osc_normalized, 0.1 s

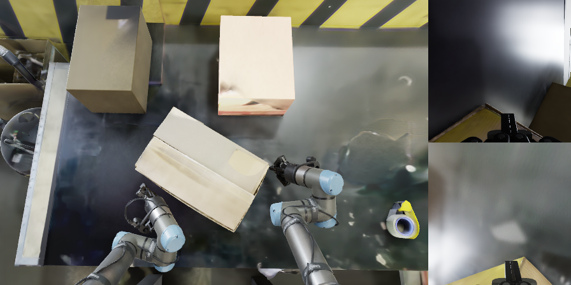R 611 -277 64, 29 44 -85, -87 -26 -43, 0. L 522 251 91, 61 52 -60, 30 55 78, 0. Camera 411 -26 1253, 25 0 -97, 2 -100 1

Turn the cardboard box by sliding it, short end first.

[0.020, -0.003, -0.007, 0.003, -0.018, 0.023, 1.00, 0.028, 0.009, -0.052, 0.010, -0.015, -0.032, 1.00]
